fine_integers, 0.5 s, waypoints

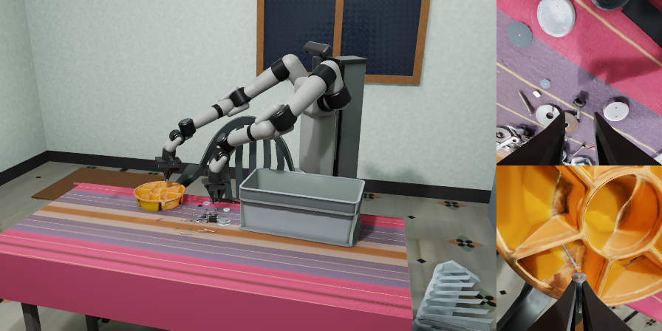R 600 -194 84, 14 -1 -99, 99 5 14, 5. L 439 14 46, -1 -2 -100, -100 0 1, 24. Camera 900 1706 835, -31 -89 -34, -94 33 0
59984,-19359,8398,20839,21943,1312,483,43862,1406,4561,22103,-22069,101,2429

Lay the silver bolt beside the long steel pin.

59962,-19357,8367,20854,21979,1289,0,43920,1888,4271,22095,-22234,49,2530
